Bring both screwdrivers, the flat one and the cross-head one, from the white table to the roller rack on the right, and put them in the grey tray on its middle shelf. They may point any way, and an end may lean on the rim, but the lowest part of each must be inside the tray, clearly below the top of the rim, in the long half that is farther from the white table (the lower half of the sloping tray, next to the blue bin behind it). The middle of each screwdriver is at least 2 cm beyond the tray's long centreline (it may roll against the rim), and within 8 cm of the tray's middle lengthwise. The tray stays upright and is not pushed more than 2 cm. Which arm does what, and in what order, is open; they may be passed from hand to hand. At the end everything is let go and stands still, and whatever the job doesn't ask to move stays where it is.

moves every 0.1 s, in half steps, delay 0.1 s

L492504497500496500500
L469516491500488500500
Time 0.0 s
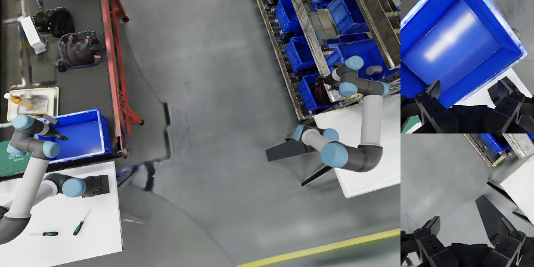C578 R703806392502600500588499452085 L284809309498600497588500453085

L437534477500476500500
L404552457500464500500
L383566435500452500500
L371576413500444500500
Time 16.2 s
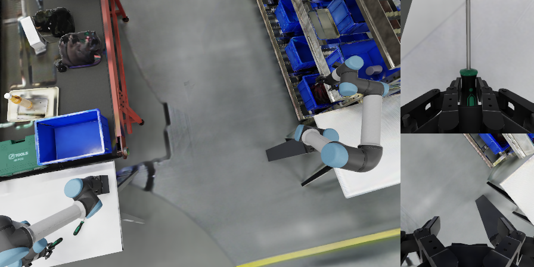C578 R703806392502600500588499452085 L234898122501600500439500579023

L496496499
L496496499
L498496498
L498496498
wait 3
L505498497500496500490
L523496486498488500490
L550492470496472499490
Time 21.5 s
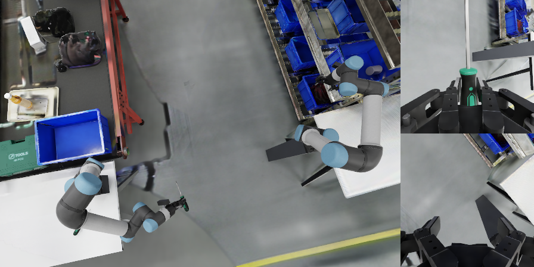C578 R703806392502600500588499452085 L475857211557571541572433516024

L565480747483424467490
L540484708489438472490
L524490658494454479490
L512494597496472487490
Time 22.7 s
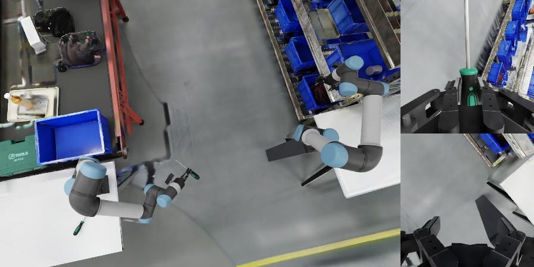C578 R703806392502600500588499452085 L485853256548564560540423550024

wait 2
R495500505
R482498519504496503500
R461496540508492503500
R435494560511486506500
R404492577513482508500
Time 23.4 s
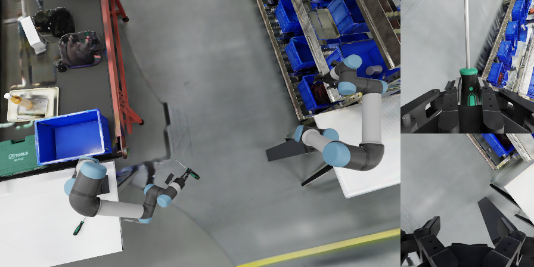C578 R699806396500600503589501455085 L485853256548564560540423550024

R373492588516478513500
R338494590518476515500
R303498586519472519500
R267502572518468523500
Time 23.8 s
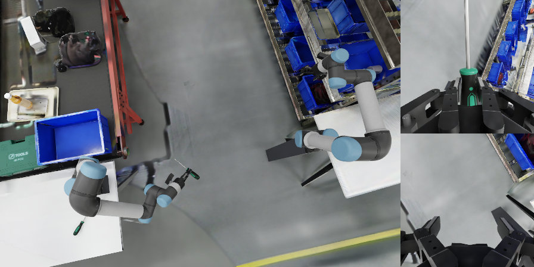C578 R670805414490598514595514471085 L485853256548564560540423550024

R232508549518464527500
R201516516513462529500
R178524475511458532500
R288516470505472521500
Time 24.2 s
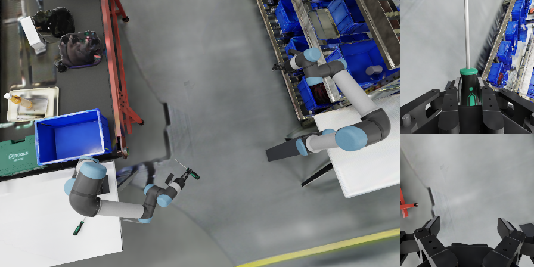C578 R625807419471594518595531492085 L485853256548564560540423550024

R282522436504472523500
R248528394502468525500
R279528401500470522500
R289532370498468522500
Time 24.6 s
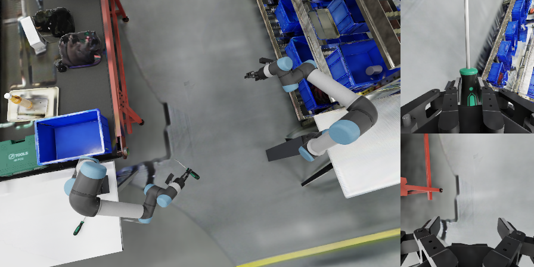C578 R574812403451587511587547515085 L485853256548564560540423550024

R273542321496464526500
R302538338496468522500
R325542314492468521500
R327548267490464523500
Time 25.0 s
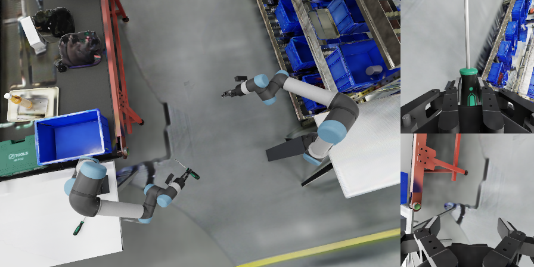C578 R544818379440580501577557528085 L485853256548564560540423550024

R351544292491468519500
R381546283489470516500
R393554250487466516500
R408548279489470514500
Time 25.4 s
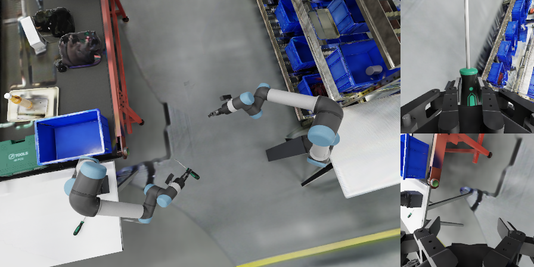C578 R515828332432570480560570539085 L485853256548564560540423550024

R439546287490472512500
R454550271488472512500
R461546299488474510500
R482542320490478509500
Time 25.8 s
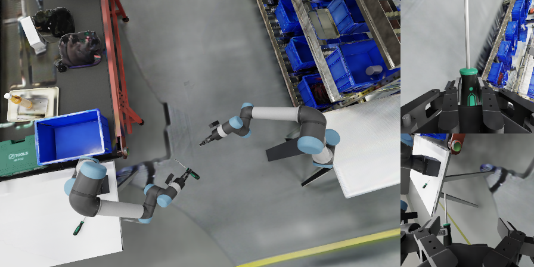C578 R505837291432563462547577544085 L485853256548564560540423550024

R494540324491478507500
R498550287488474508500
R504538344491480505500
R506524404493488503500
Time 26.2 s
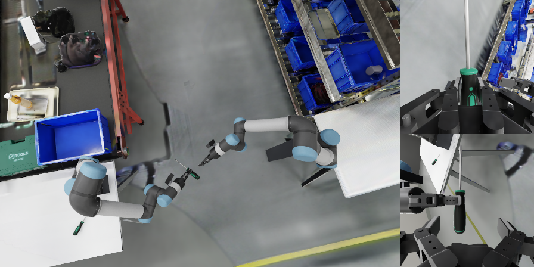C578 R504843261435557450537581545085 L485853256548564560540423550024

R503512458498494502500
R502504488
hold
hold
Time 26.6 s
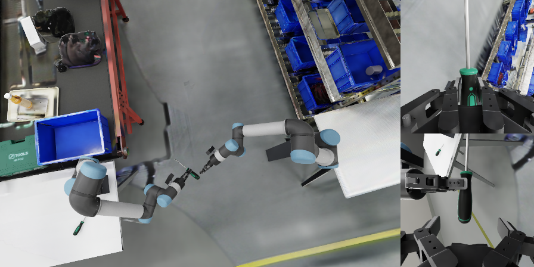C578 R505845256436556448536582545085 L485853256548564560540423550024

hold
R491508490498500498467
R482512485498500498467
R477516482498500498469
